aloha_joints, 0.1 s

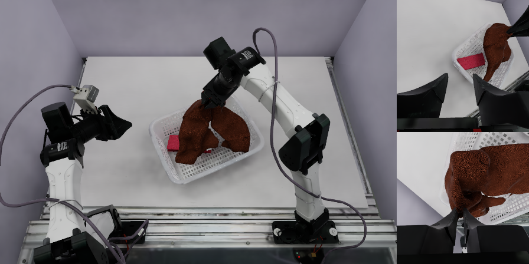R joints 36 121 129 -76 0 78, 362 7 220, 29 22 -93, -61 -71 -36, 10. L joints 19 55 47 -28 48 0, 280 268 235, 76 -53 -39, -35 -83 44, 45. Camera -166 32 953, 50 0 -87, 0 -100 0
[0.324, 0.951, 0.818, -0.480, 0.832, -0.006, 0.54, 0.632, 2.108, 2.252, -1.330, 0.000, 1.359, 0.12]

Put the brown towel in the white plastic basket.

[0.324, 0.951, 0.818, -0.480, 0.832, -0.006, 0.55, 0.628, 2.191, 2.263, -1.315, 0.007, 1.352, 0.00]
